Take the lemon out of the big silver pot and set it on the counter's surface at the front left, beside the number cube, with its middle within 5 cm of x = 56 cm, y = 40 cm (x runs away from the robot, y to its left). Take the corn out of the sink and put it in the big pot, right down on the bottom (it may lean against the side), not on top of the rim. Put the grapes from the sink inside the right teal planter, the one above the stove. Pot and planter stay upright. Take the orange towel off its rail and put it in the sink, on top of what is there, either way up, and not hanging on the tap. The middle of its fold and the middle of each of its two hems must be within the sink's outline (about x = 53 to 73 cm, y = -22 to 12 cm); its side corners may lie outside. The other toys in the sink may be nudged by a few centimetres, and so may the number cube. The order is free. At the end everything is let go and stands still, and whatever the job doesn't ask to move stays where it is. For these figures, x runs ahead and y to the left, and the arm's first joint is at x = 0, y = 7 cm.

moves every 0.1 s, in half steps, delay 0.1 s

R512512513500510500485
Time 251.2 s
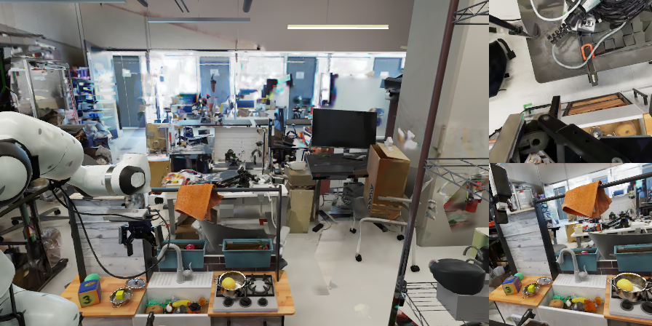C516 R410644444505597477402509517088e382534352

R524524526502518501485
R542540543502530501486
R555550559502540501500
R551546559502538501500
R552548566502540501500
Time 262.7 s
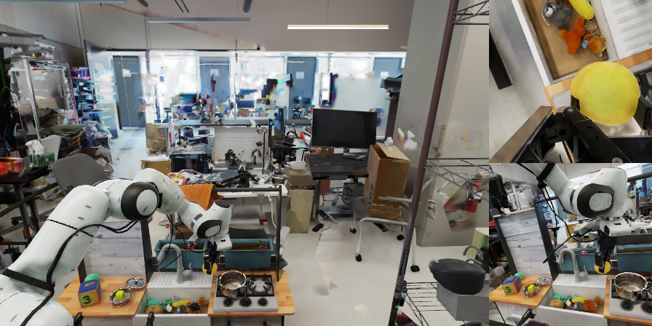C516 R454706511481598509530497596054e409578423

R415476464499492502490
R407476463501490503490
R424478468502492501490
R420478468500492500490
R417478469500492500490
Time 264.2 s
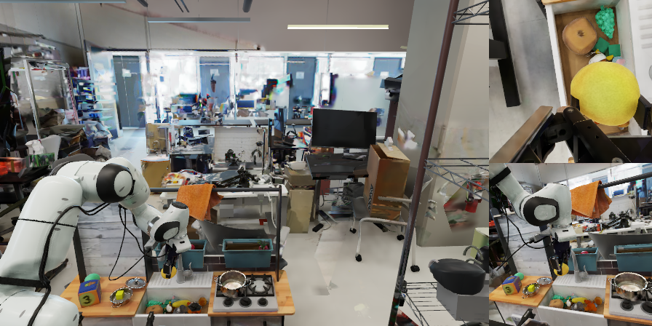C516 R409706504479598505509497600054e393564419

R425482485500498500490
R423482484500500500490
R414484485500498500490
R429484484
R426484486498500499490
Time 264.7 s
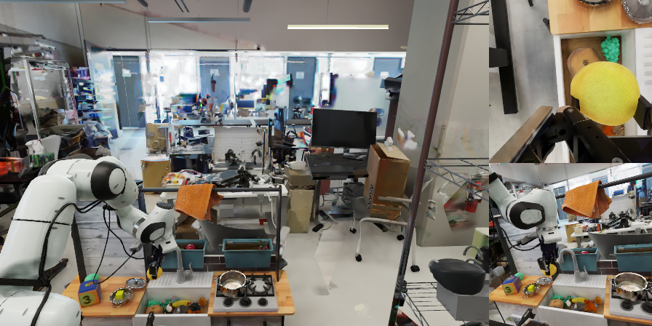C516 R393707504479598504502496600054e387563419

R425484485498500499490
R416484486498498499490
R433482486
R428484486498500499490
R426484486498498499490
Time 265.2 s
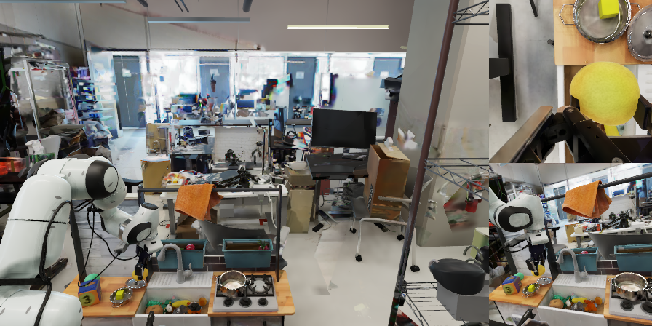C516 R378708503479598502496497600054e382562419

R418484487500498500490
R434484488
R432486488500500500490
R428486486498498499490
R419488487498498499490
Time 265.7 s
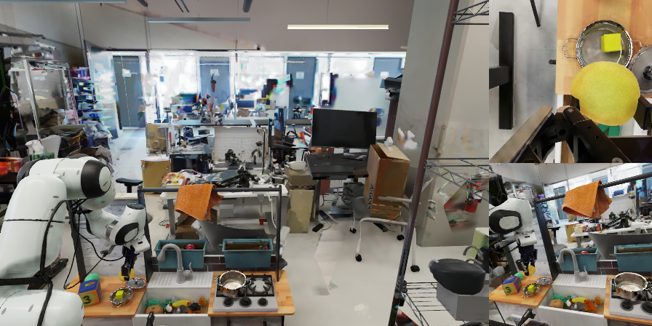C516 R363708502478598501490496599054e377562419

R433488490
R431490491498500499490
R428492493498498499490
R420494496498498499490
R434494499
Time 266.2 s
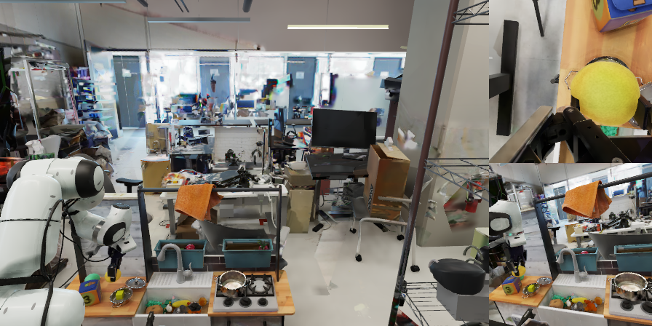C516 R348708500478598499484497599054e371562418

R430496504500500500490
R425498506500498500490
R416500509500498500490
R430502510
R426506511498500499490
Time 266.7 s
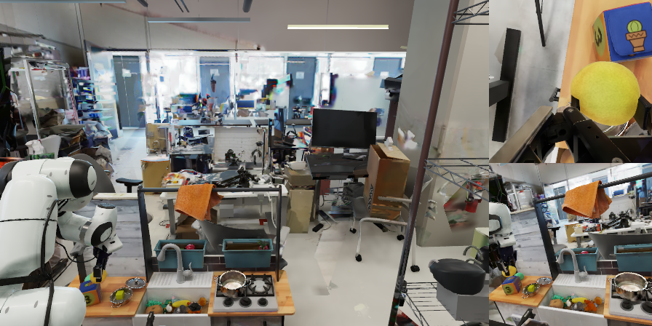C516 R333707499478598499478496597054e366563418

R423508512498498499490
R414508513498498499490
R429508512
R426508511496500499490
R421510511496498499490
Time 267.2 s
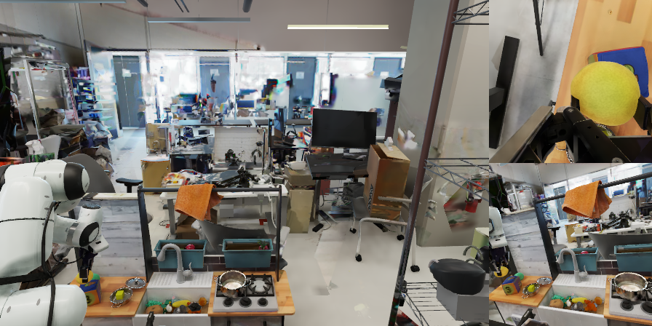C516 R318708498478598498473496596054e360566418

R413510510496496499490
R428508510
R435528508496500500490
R440548508494500500490
R440566508
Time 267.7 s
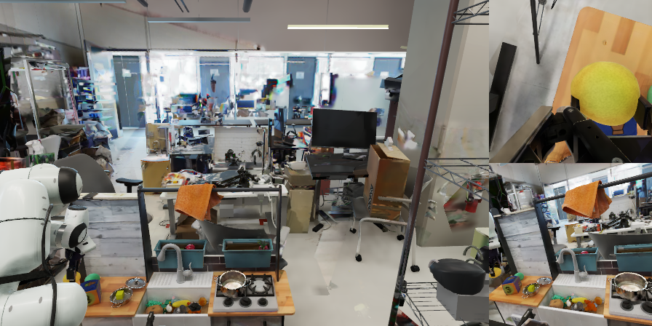C516 R305711498479598497467495594054e354570420

R453556510
R465568513496506499490
R477576515498506499490
R486586516500506500490
R488574515500508500490
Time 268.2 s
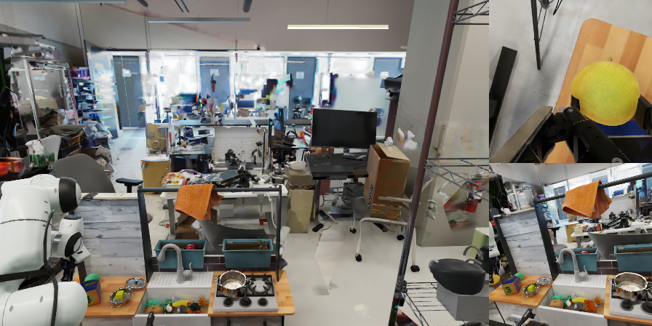C516 R298723497479598495465497594054e350580424

R488570515500506500490
R490562515500506500490
R489552517
R489546517
R490538515
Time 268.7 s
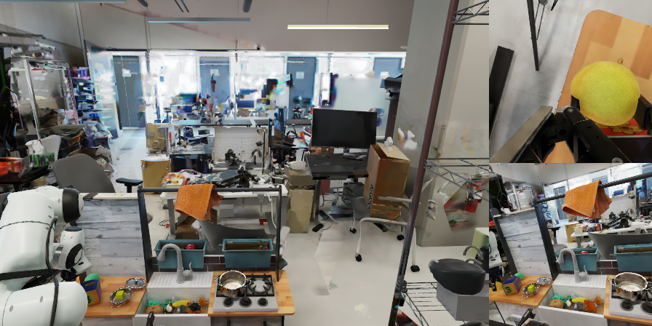C516 R298735497480598495466497594054e348589427

R493532514
R493526514
R494522515
R495522513
R495522513
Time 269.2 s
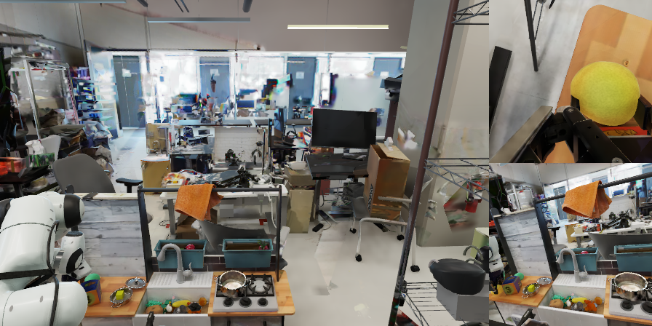C516 R297740497480598496466497594054e347593428

R495520513
R495516513
R495510513
R495504513
R496502511
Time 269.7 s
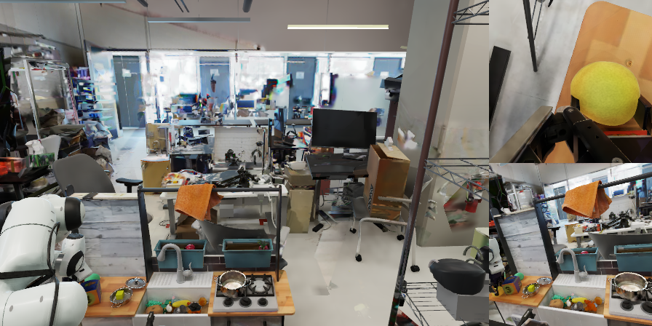C516 R297743497480598496466497594054e347595429

R496502511499504502520
R497502509499504502520
R498504506498504499520
R499502502498504499513
hold
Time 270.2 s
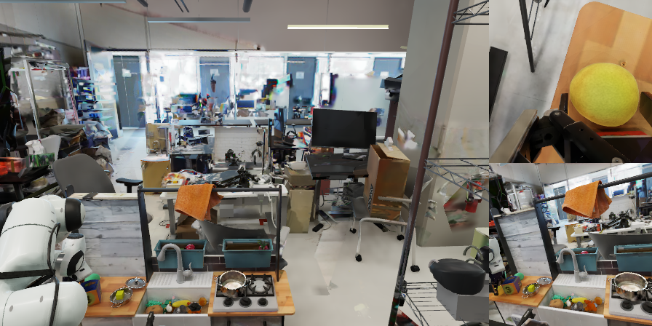C516 R296743499479598496467496594074e347596429

hold
R501498496
R501498496
R501498496
hold
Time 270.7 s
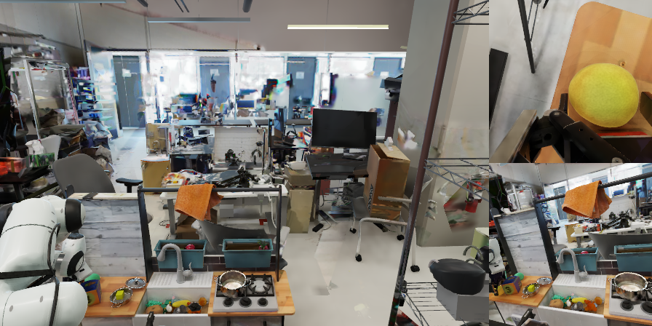C516 R296743499479598496468497595074e346597429

hold
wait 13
R502470501
R503442499
R503398499
R505364493
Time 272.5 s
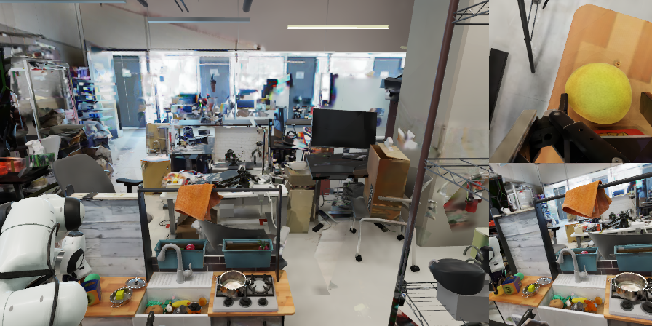C516 R296738501479598496468497595074e347592427

R525350486500500500486
R547348481501500498486
R579396478506498496487
R599444479508498495500
R610484479510496495500
